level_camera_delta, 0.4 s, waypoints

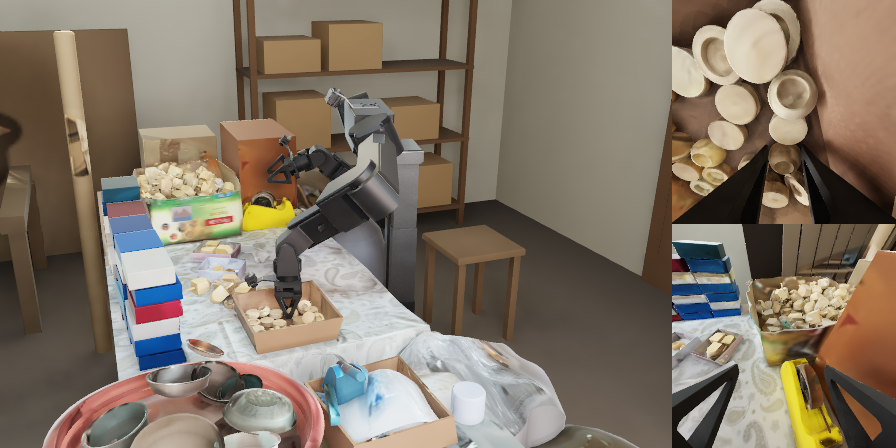R -216 620 2173, -93 37 -8, -10 -3 99, 99. L -120 799 1543, 0 100 -6, -9 6 99, 36. Base. Camera 816, 0 34 94, 100 0 0

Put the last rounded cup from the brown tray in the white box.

R500500500500500500500 L500500500500500500492 B500500500
